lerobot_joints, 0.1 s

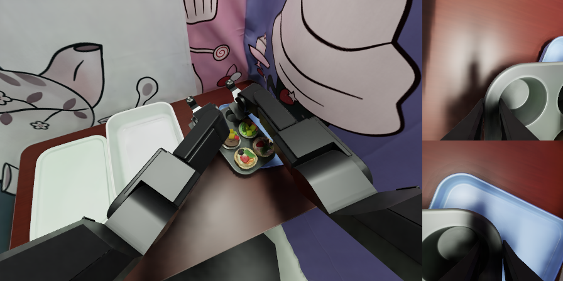R joints -37 0 26 -44 -1 12 56, 688 -86 44, 38 2 -92, 54 -82 21, 25. L joints 26 7 -33 65 33 64 -50, 597 46 55, 37 2 -93, 54 -82 19, 18. Torso joints 20. Base. Camera 218 26 628, 50 1 -86, 0 -100 -1
{"right_j1.pos": -37.4, "right_j2.pos": -0.3, "right_j3.pos": 26.0, "right_j4.pos": -43.6, "right_j5.pos": -0.5, "right_j6.pos": 12.0, "right_j7.pos": 56.3, "right_grip.pos": 25, "left_j1.pos": 25.9, "left_j2.pos": 6.7, "left_j3.pos": -32.9, "left_j4.pos": 65.3, "left_j5.pos": 32.9, "left_j6.pos": 63.8, "left_j7.pos": -49.7, "left_grip.pos": 18, "t1.pos": 19.9, "forward.pos": 0.0, "left.pos": 0.0, "turn_left.pos": 0.0}

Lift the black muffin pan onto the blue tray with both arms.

{"right_j1.pos": -37.4, "right_j2.pos": -0.9, "right_j3.pos": 26.3, "right_j4.pos": -43.0, "right_j5.pos": -0.5, "right_j6.pos": 11.8, "right_j7.pos": 55.7, "right_grip.pos": 40, "left_j1.pos": 26.0, "left_j2.pos": 7.0, "left_j3.pos": -32.9, "left_j4.pos": 64.6, "left_j5.pos": 32.8, "left_j6.pos": 64.0, "left_j7.pos": -49.1, "left_grip.pos": 0, "t1.pos": 19.9, "forward.pos": 0.0, "left.pos": 0.0, "turn_left.pos": 0.0}
